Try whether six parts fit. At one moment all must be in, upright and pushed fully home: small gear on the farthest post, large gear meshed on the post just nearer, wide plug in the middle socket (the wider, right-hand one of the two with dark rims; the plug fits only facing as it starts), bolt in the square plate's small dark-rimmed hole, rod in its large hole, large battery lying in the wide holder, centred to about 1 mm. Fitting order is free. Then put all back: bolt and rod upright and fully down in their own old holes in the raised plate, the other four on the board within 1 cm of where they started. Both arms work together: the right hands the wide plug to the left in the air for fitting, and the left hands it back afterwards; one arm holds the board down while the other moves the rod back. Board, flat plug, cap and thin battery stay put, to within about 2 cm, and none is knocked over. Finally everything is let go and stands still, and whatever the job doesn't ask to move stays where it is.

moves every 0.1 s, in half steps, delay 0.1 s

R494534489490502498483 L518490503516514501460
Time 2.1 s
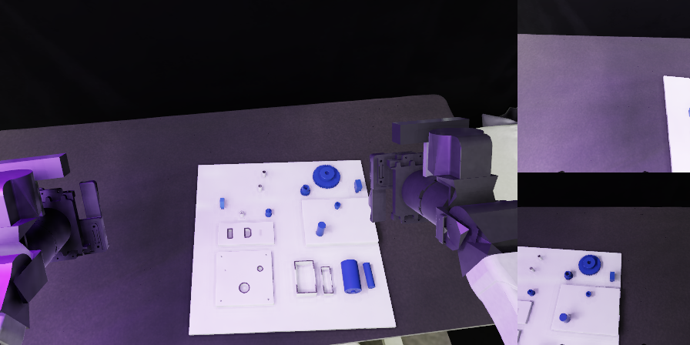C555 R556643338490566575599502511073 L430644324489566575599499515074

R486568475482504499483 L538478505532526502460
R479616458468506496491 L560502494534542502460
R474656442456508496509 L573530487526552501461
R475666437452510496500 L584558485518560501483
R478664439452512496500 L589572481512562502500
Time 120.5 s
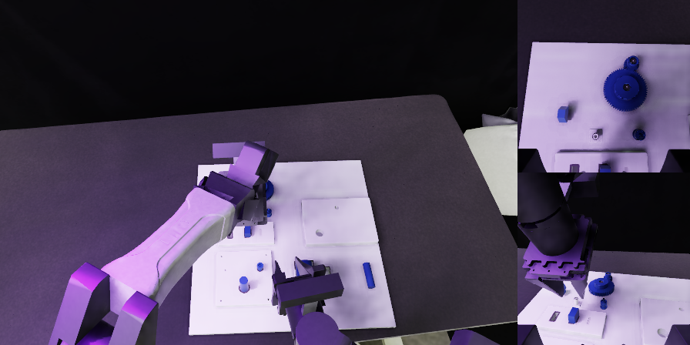C555 R514676326480508598598501520035 L495685351501583555600497503035

L506546501491500505500
L508536503493500503500
L509532504
L509530504
L508528503
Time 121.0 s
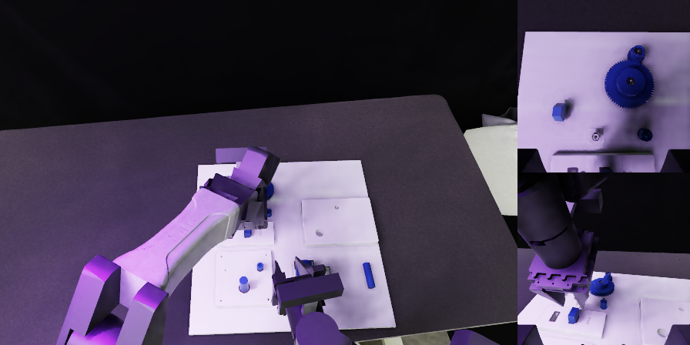C555 R514676326480508598598501520035 L495689351500585553600498503035

L509526504
L509524504
L508524503
L506522499
L503516496
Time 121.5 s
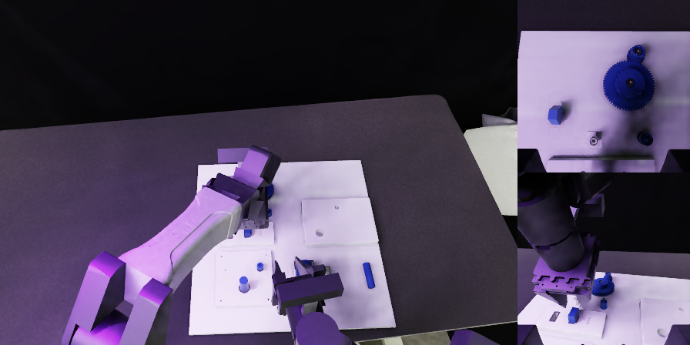C555 R514676326480508598598501520035 L495691352499585552600499503035

L502504498
hold
hold
hold
hold
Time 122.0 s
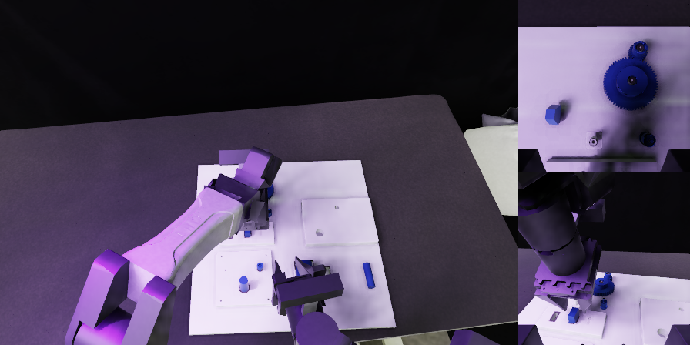C555 R514676326480508598598501520035 L495693352499586551600499503035

hold
L496500499500500500465
L494500501500500500465
L494500501500500500479
L496500499500500500492
L498500500500500500492
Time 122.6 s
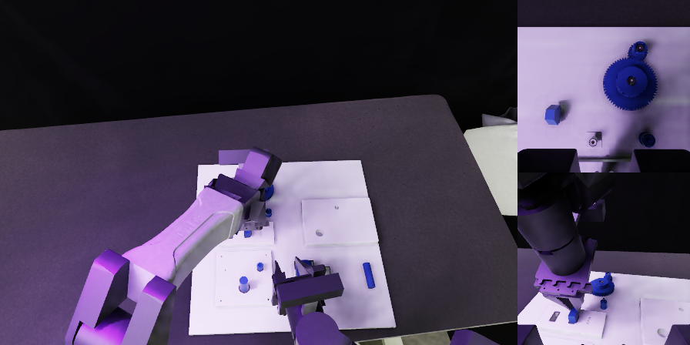C555 R514676326480508598598501520035 L495693352499586551600499504009

L498500500500500500492
L498496500
L500494498
L500490498
L500486498
L500480498
L500476498
L501472496
L499468496
L499466496
L499464496
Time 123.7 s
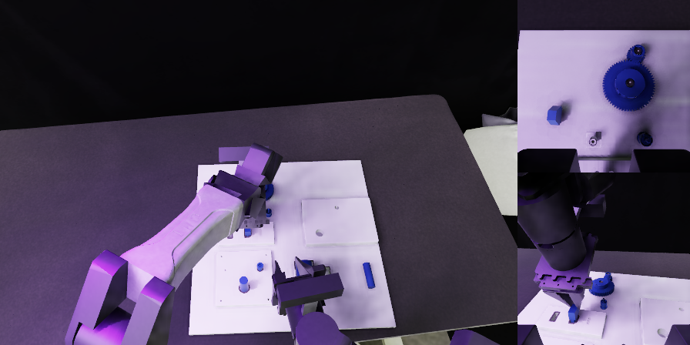C555 R514676326480508598598501520035 L495691352499586551600499503009

L499470496
L499474496
L497478493
L499478496
L498478498
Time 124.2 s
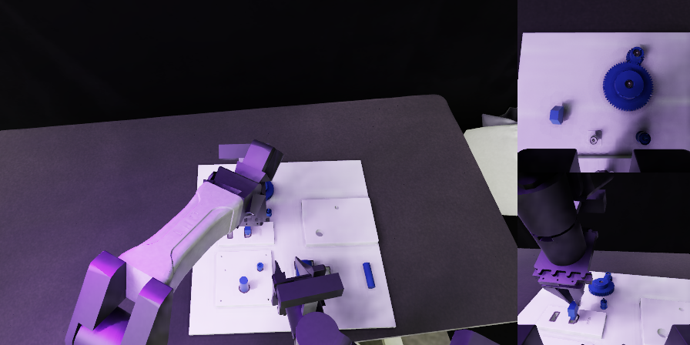C555 R514676326480508598598501520035 L495689352499586551600500503009

L498478498
L500478498
L500480500
L502482500
L502486502
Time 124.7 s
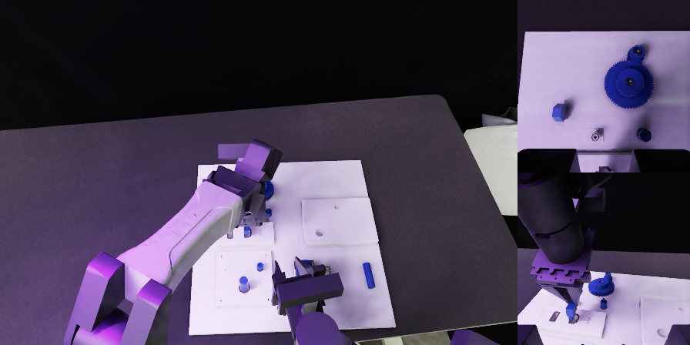C555 R514676326480508598598501520035 L495688351498586550600500503009

L502494502
hold
L498504500
L500504500
L500504500
L500504500
L498504500
hold
L500504500
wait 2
L520486491502496498492
L540468483503490496492
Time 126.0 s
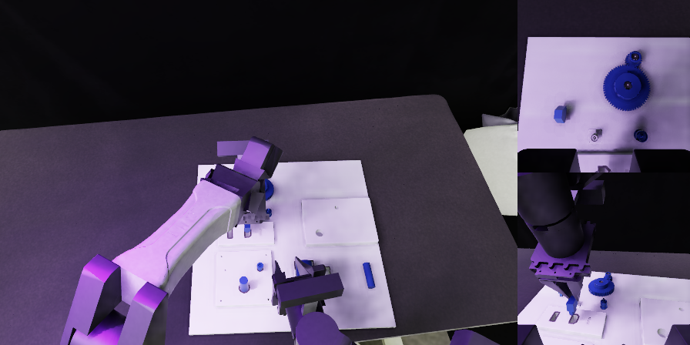C555 R514676326480508598598501520035 L495686352499586551600499504009

L555460465502484498492
L566458451502480498492
L557470441498478502492
L543480439493474503492
L525486452493476505492
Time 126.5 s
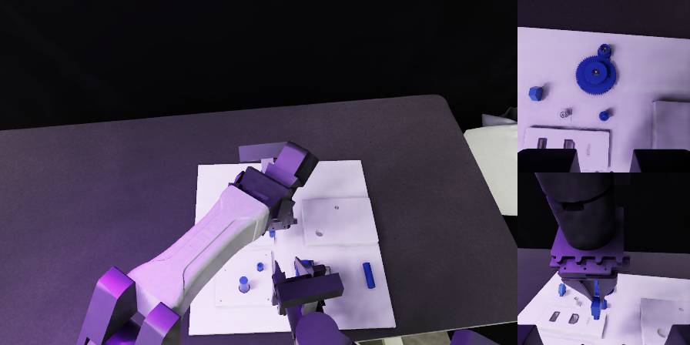C555 R514676326480508598598501520035 L508679345498585553599496510009

L513496464495478507492
L496514477494484509492
L488524486494490509492
L487526494494494509492
L489526496495496507492
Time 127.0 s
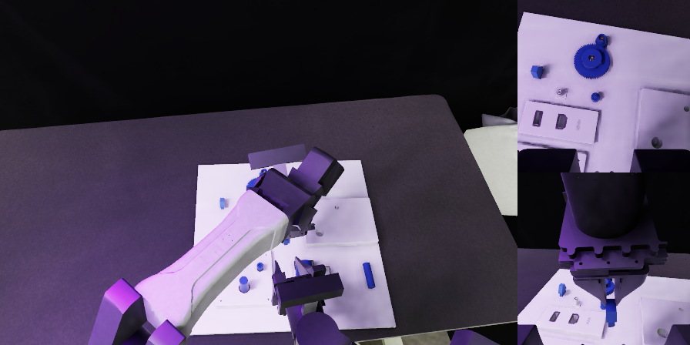C555 R514676326480508598598501520035 L513674339494585552598495519009

L491526496495496507492
L490524498495498507492
L492524499495498507492
L494522499497500506492
L498512500
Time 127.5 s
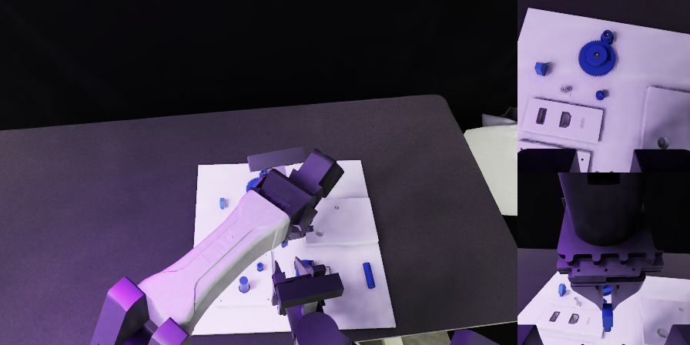C555 R514676326480508598598501520035 L512676339491586551598498520009

hold
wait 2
R496496513
R491490527502500502500
R490492535
R491500537500500498500
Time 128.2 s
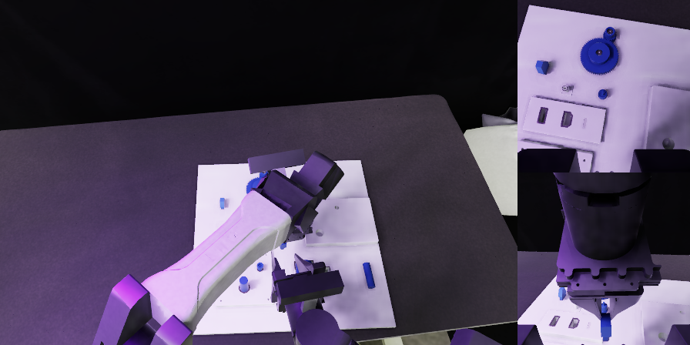C555 R514674327480507598598503519035 L511678339490586550598499521009

R495512530
R496512524499496494500 L502496502
R496508520 L500496502
R495502517
R491500517
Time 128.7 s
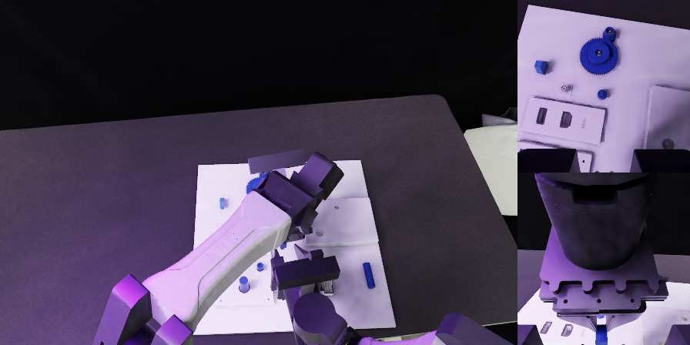C555 R514676332481509598598501519035 L511678339490586550598499521009

R491498517 L500496500
R492498513 L500496500
R494498509 L500496500
R495498505
R497500506 L500496500
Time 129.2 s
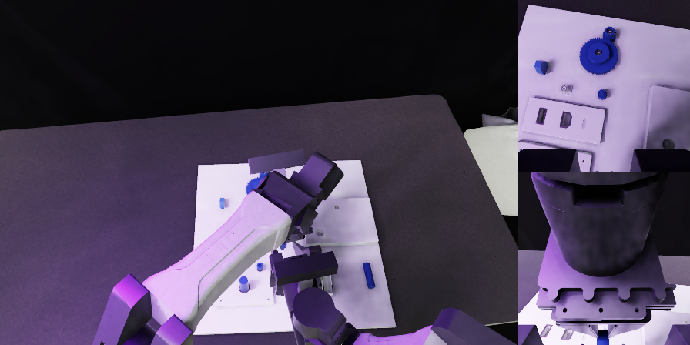C555 R513676334480509598598501520035 L511678339490586550598499521009

R497500506 L500496500
R497500506
R497498506 L500496500
R497496504
R498496502
hold
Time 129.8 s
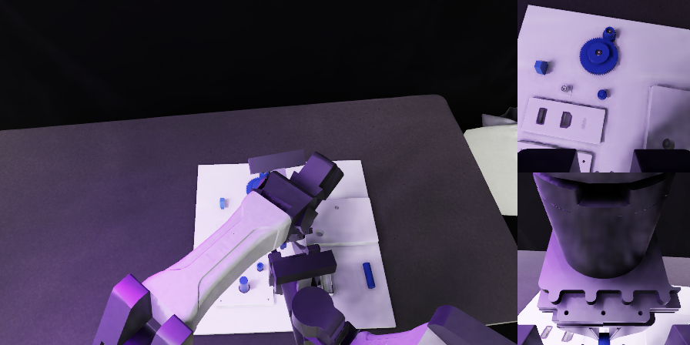C555 R513676334480508598598501520035 L511678339490586550598499520009

hold
hold
hold
R500502500498502500465
R500502500498502500465
R500502500498500500479
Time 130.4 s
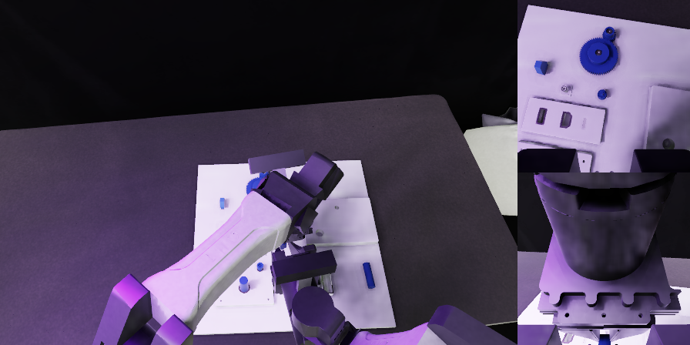C555 R513676335480508598598501520016 L511678339490586550598499520009

R500504500498500500491
R500504498498500500491
R500504498498500500491
hold
hold
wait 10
